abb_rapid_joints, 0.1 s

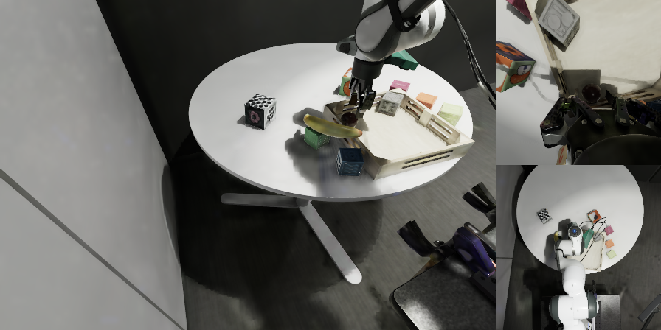R joints -1 36 0 -109 0 145 -64, 626 -11 66, -1 0 -100, -90 43 1, 66. Camera 148 540 530, 65 -25 -72, -42 -90 -7
MoveAbsJ [-0.5,36.1,-0.2,-108.8,0.4,144.6,-64.5], vmax, fine, tool0;
g_MoveTo 65.6;

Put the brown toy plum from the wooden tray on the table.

MoveAbsJ [0.5,38.4,-0.8,-109.0,0.2,147.1,-62.3], vmax, fine, tool0;
g_MoveTo 65.5;
